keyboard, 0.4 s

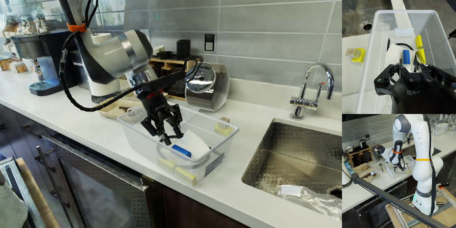R -12 358 538, 43 79 -43, -73 1 -69, 46. Camera 419, -3 45 89, 100 6 0

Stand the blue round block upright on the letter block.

> s1
